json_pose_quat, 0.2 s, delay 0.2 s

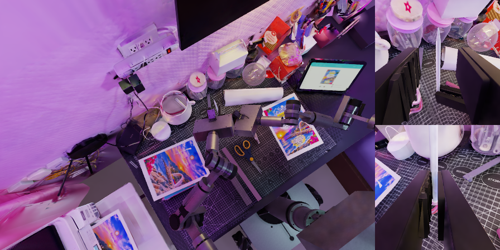R 521 79 134, 58 56 -59, 47 -82 -32, 5. L 559 115 249, 53 -51 -68, -43 -85 30, 33. Camera 423 332 1151, 16 -10 -98, -56 -83 -1
{"right": {"position": [0.521, 0.079, 0.134], "rotation": [0.250, -0.878, -0.161, -0.376], "gripper": 0.005}, "left": {"position": [0.559, 0.115, 0.249], "rotation": [0.226, 0.903, -0.157, 0.330], "gripper": 0.033}}

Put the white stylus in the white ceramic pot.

{"right": {"position": [0.518, 0.078, 0.131], "rotation": [0.247, -0.880, -0.160, -0.372], "gripper": 0.000}, "left": {"position": [0.554, 0.109, 0.248], "rotation": [0.235, 0.901, -0.167, 0.323], "gripper": 0.032}}
